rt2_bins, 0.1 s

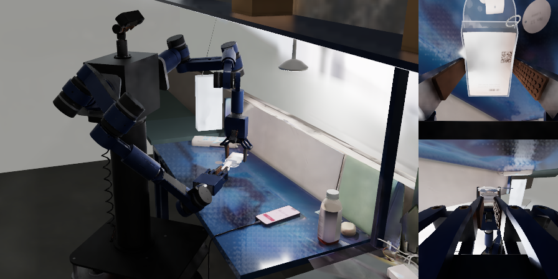R 421 -120 122, 6 100 -1, -100 6 1, 16. L 428 31 109, 0 0 -100, -100 6 0, 68. Camera 935 -1677 843, -32 88 -34, 94 34 0

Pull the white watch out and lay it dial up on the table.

0 130 120 126 128 164 125 255 128 128 128 128 128 128 162
